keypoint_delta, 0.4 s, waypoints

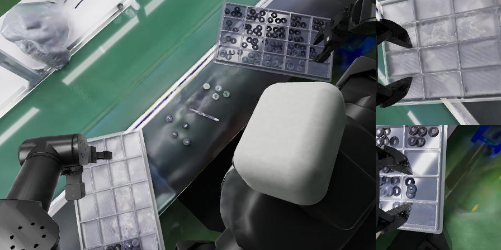R 538 909 475, -1 100 -1, -13 -1 -99, 71. L -337 895 35, -1 100 0, -99 -1 -10, 73. Camera 921, 1 98 18, 100 -1 0

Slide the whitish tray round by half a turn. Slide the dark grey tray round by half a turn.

R506499552472499484527502520 L570500522520500529481500472
